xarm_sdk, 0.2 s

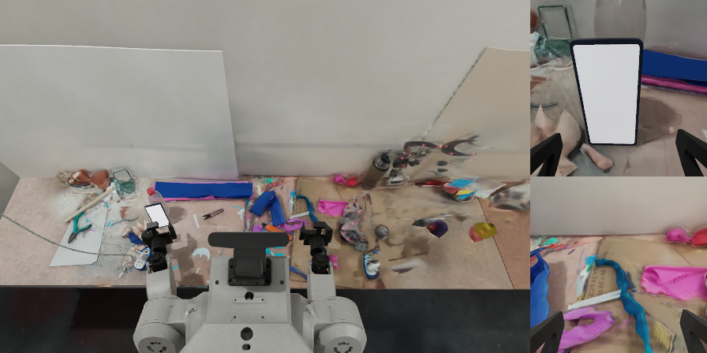R 452 -246 151, 94 -1 -35, -1 -100 -1, 89. L 446 439 122, 89 26 -37, 28 -96 0, 89. Camera -93 -32 1436, 52 0 -85, 2 -100 1
right.set_servo_cartesian([452.2, -246.0, 151.3, -177.7, -69.4, -3.0])
right.set_gripper_position(843)
left.set_servo_cartesian([445.5, 439.4, 122.1, 179.5, -68.5, 16.8])
left.set_gripper_position(840)

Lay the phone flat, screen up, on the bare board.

left.set_servo_cartesian([445.5, 447.8, 124.0, 179.3, -68.4, 17.2])
